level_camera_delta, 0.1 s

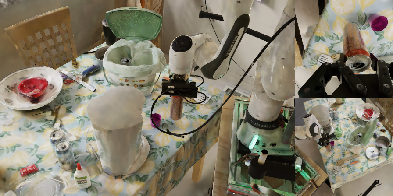R 132 881 1014, 4 95 32, -99 0 14, 56. Camera 1058, 0 66 75, 100 0 0

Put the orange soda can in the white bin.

R473429531502498499499
